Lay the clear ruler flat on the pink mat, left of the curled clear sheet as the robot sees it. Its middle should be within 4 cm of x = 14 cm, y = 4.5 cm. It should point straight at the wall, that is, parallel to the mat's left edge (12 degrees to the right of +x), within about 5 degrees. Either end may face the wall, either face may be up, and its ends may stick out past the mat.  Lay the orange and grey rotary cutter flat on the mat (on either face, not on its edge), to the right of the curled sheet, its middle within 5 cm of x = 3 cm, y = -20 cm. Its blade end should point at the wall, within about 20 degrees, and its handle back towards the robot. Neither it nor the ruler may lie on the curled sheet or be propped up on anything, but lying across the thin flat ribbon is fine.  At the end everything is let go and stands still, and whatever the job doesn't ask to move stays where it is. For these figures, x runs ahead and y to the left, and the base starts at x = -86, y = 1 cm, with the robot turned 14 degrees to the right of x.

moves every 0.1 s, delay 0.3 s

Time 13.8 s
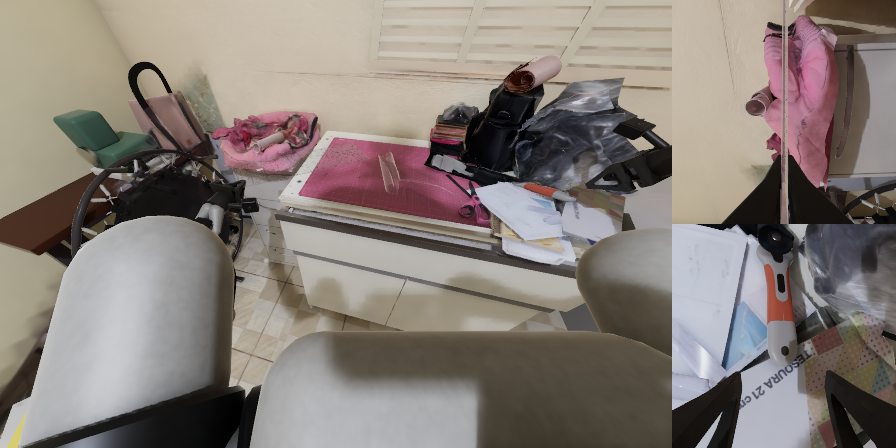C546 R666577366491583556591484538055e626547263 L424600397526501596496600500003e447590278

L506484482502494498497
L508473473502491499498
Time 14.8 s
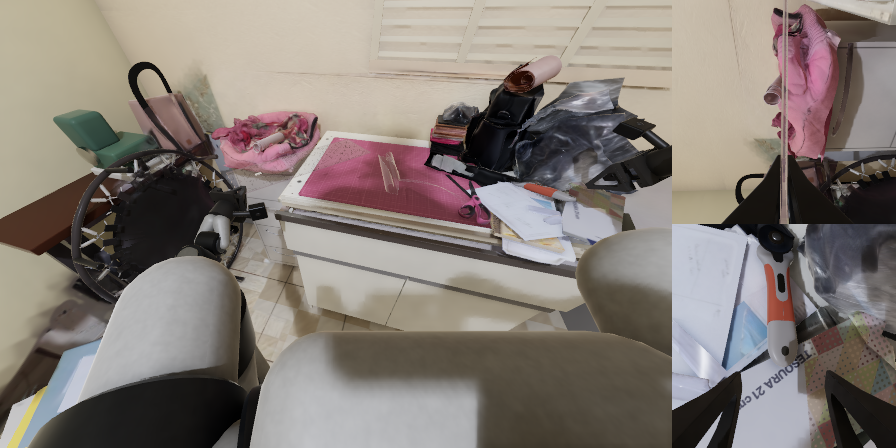C546 R666578366491583556591484538055e626547263 L431594382513502599498600498003e463606260

hold
hold
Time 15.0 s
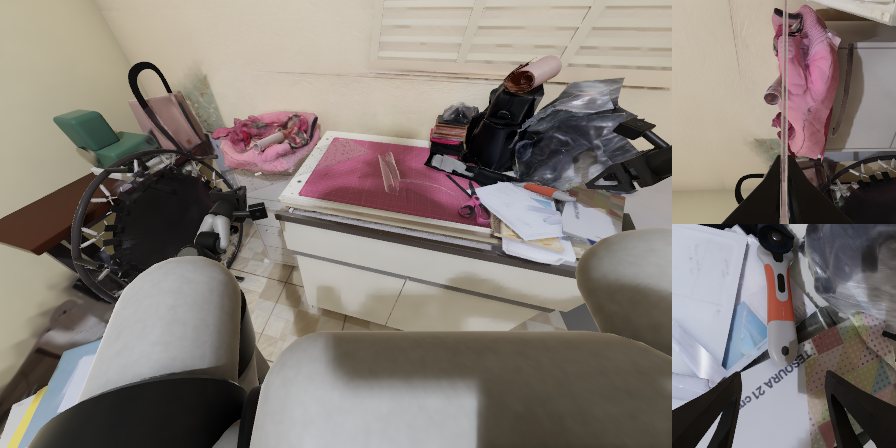C546 R666578366491583556591484538055e626547263 L431593382513502599498600498003e463606260

hold
hold
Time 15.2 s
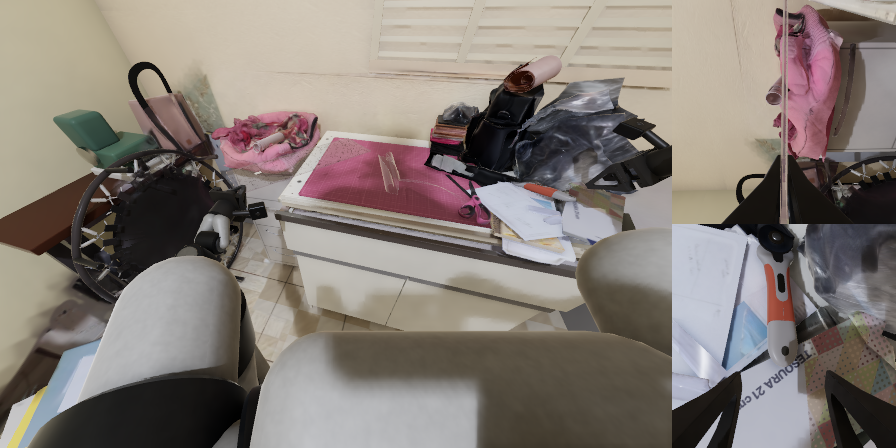C546 R666578366491583556591484538055e626547263 L431593382513501599498600499003e463606260

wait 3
L513500504500496500497
L527498509500492499497
L540499508500491499497
L539501505499490499497
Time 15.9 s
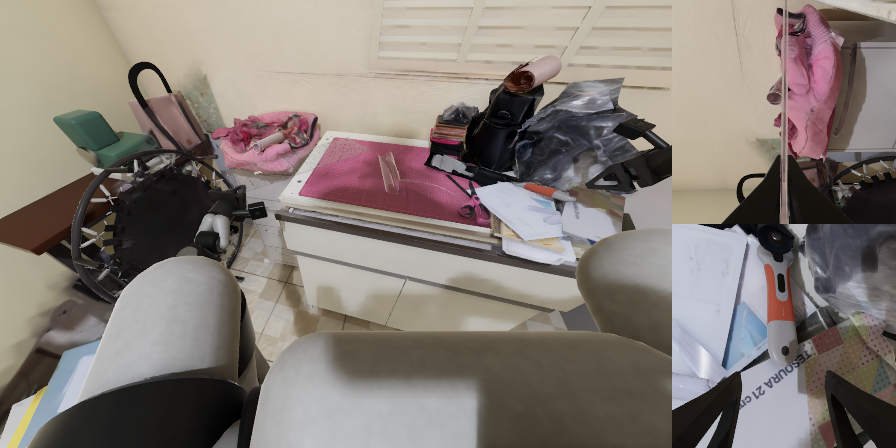C546 R666578366491583556591484538055e626547263 L431593382511501599498600499003e464606260

L532503503498489499497
Re500501500 L519503501499494499497e513504492
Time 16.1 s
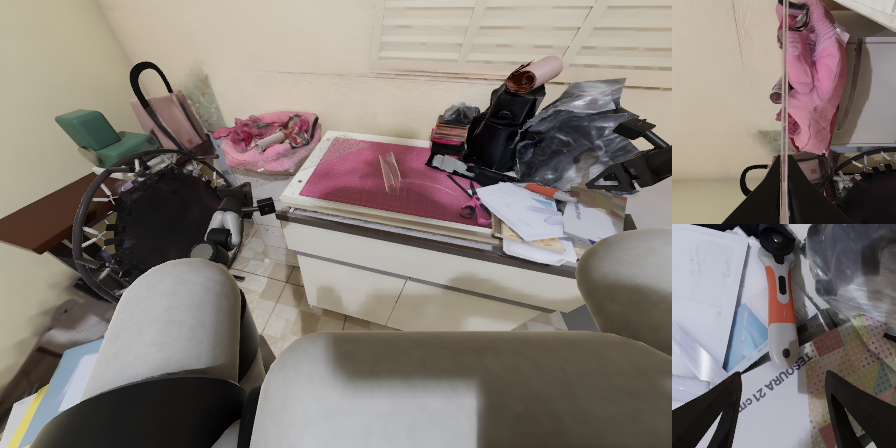C546 R664579360492583556592484537055e622549258 L435593383507500600498600500003e466609257

L520502496499494500497e513504488
Re500501500 L512502495499495501497e504504488
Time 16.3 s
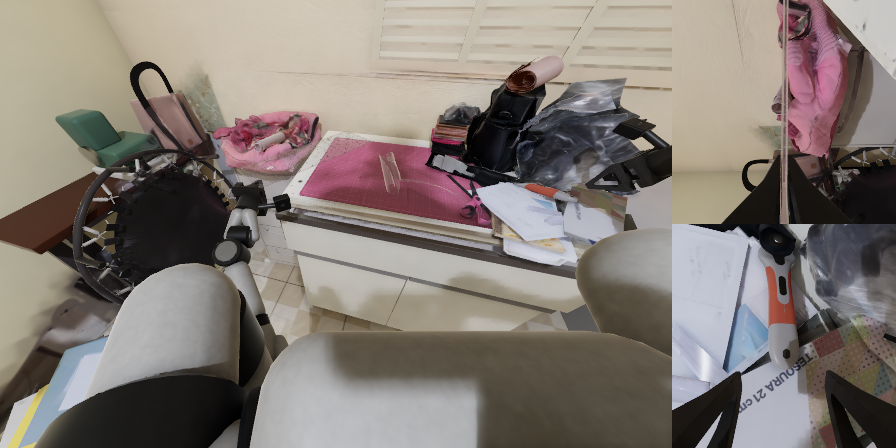C546 R664579360492583556592484537055e622549258 L443593384500501600498600499003e473610257

Re500501500 L509502496e497503491
L514503496499496500497
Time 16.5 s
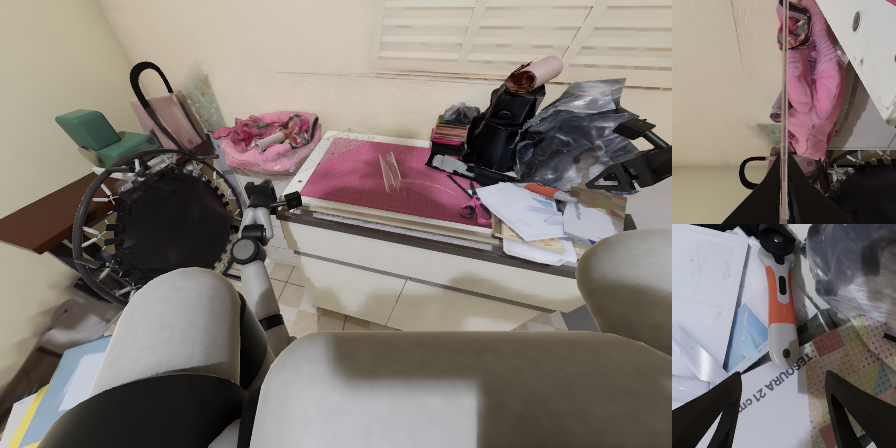C546 R664579360492583556592484537055e622549258 L447593385496501600499600499003e477611255

Re500501500 L515502496499496501497e504503491
L526501495500496500497
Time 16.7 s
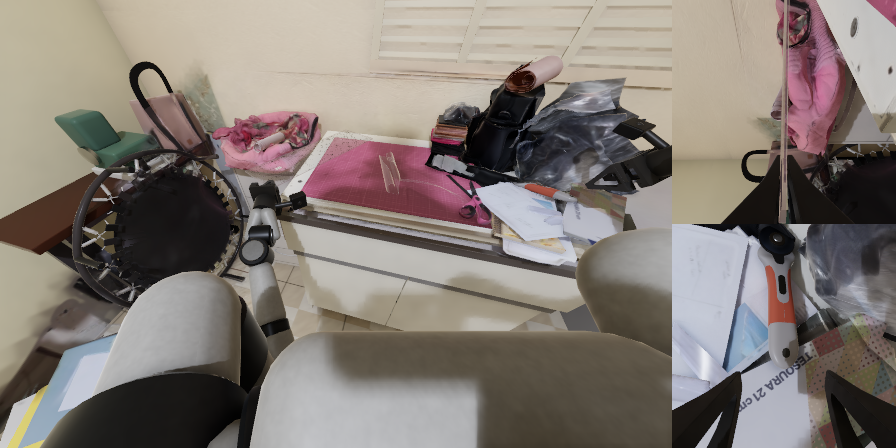C546 R664579360492583556592484537055e622549258 L450593384493501600499600499003e478611253

Re500501500 L511499495500495501497e504502493
Re500501500 L506500497e495502494
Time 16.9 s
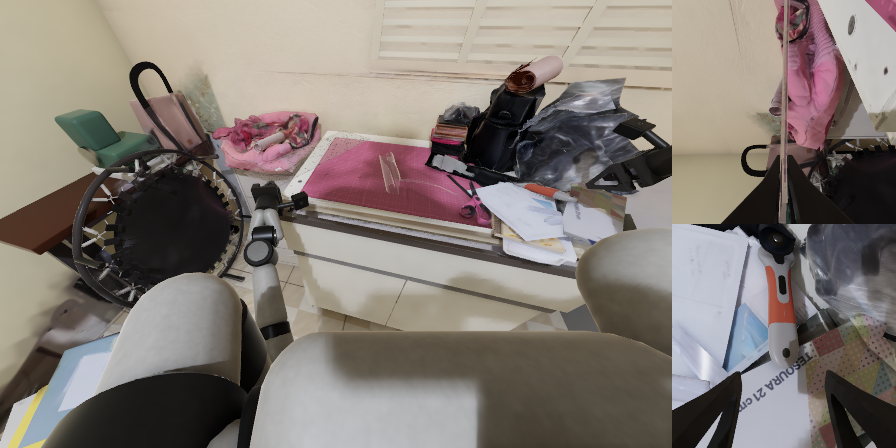C546 R664579360492583556592484537055e622548258 L452593383490502600499600498003e477612252

L513500494500495500497
Re500501500 L515498494500496501497e501502493
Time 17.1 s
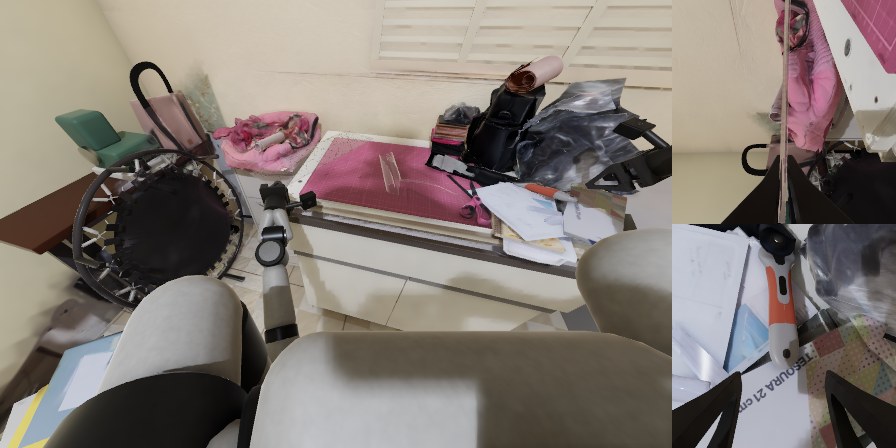C546 R664579360492583556592484537055e622548258 L456594383487502599499600498003e478612250

Re500501500 L510498496e494502495
L510499493500495501497
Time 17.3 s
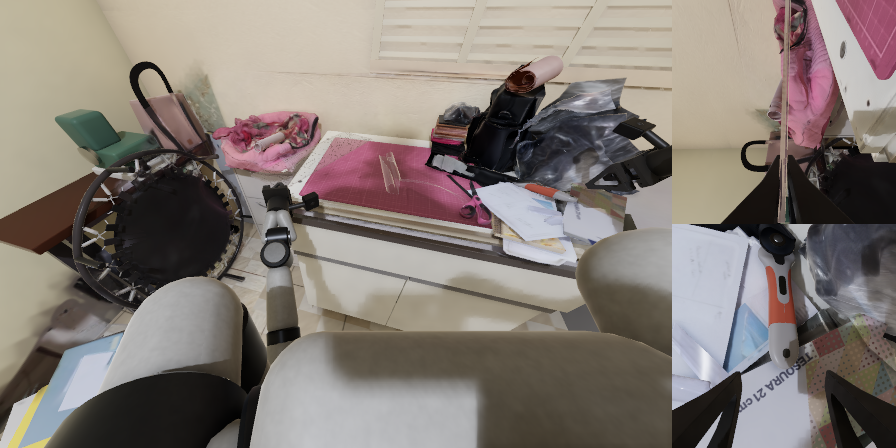C546 R664579360492583556592484537055e622548258 L457594382484502599499600498003e478612249

Re500501500 L511499494500496501497e501501496
L524499493500496499497
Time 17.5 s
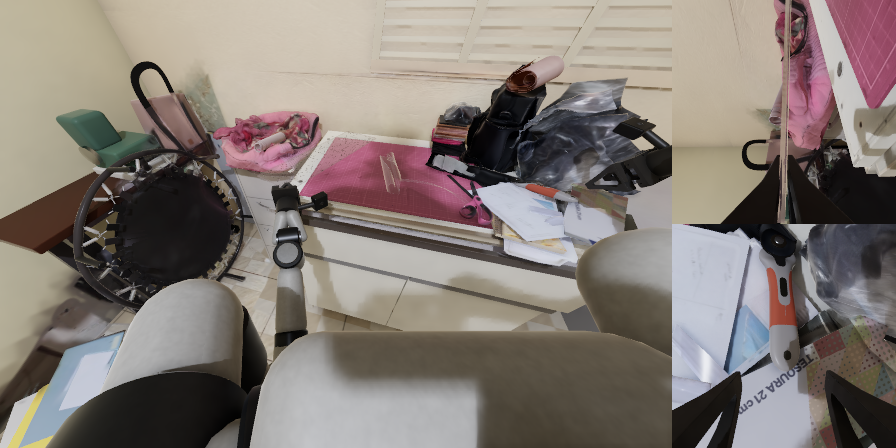C546 R664579360492583556592484537055e622548258 L462594381484502599499600498003e479612248

Re500502501 L513499495500496500497e501501497
Re500501501 L506501497e492501498
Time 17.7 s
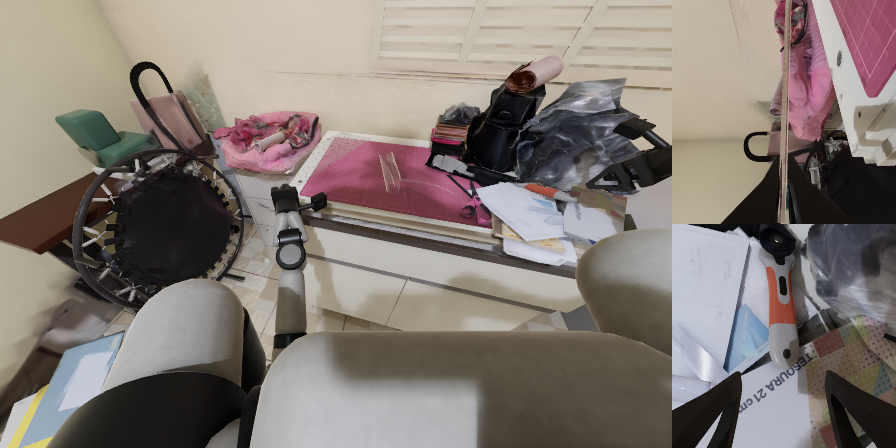C546 R664579360492583556592484537055e622548258 L462594380480502598499600498003e478612247

L513502494499496501497
Re500501501 L513501494499496502497e500501498
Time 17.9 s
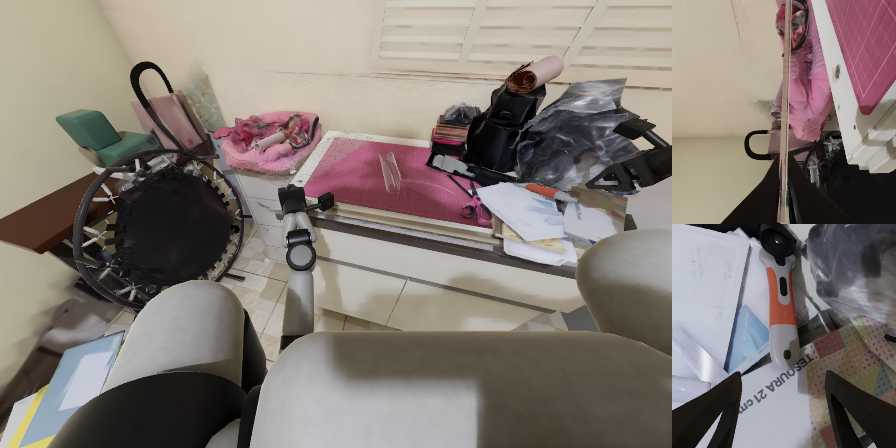C546 R664579360492583556592484537055e622548258 L466593379477501597499600499003e478612246

Re500502501 L511501498e494501500
L512502494499496500497
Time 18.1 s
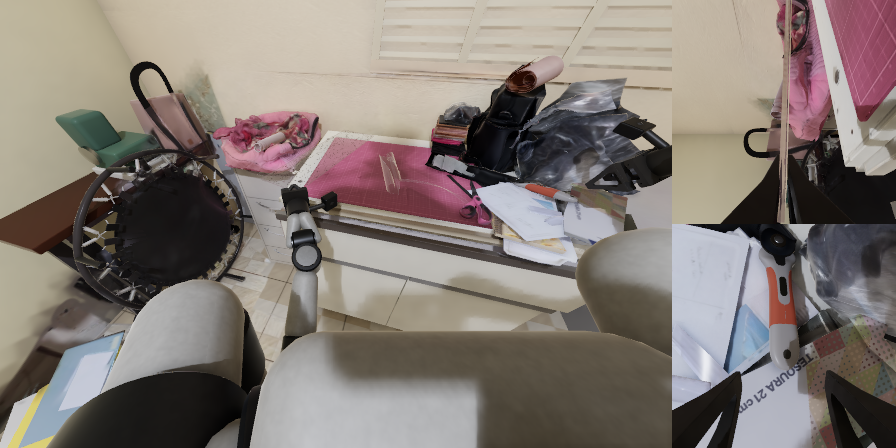C546 R664579360492583556592484537055e622548258 L467593378475501597499600499003e478612246

Re500501500 L512500494499496501497e500500501
L524501493499496500497
